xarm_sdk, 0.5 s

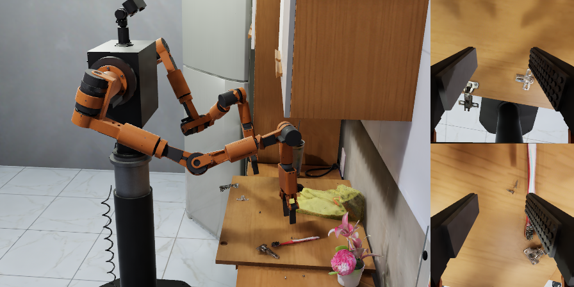R 621 -216 99, 10 3 -99, 33 -95 0, 48. L 488 105 139, 19 7 -98, 17 -99 -4, 53. Camera 536 -1772 932, -11 93 -34, 99 11 0
right.set_servo_cartesian([620.7, -215.7, 98.7, 179.8, -5.8, 19.1])
right.set_gripper_position(563)
left.set_servo_cartesian([487.6, 105.4, 138.8, -177.9, -11.4, 9.2])
left.set_gripper_position(624)

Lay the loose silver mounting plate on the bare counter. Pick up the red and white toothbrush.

right.set_servo_cartesian([647.2, -256.5, 83.2, 179.6, -6.3, 20.6])
right.set_gripper_position(581)
left.set_servo_cartesian([443.5, 50.1, 88.6, -179.9, -0.3, 0.9])
left.set_gripper_position(646)
